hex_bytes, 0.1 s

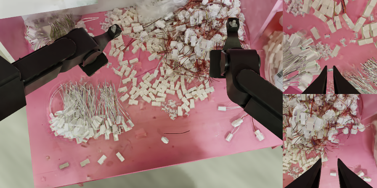R 211 940 402, 0 93 37, 100 1 -1, 29. L -138 1000 440, 0 98 20, 63 16 -76, 11. Camera 1053, 0 95 33, 100 0 0

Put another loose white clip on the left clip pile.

800800800800800800B408117F683383F82F896EC2
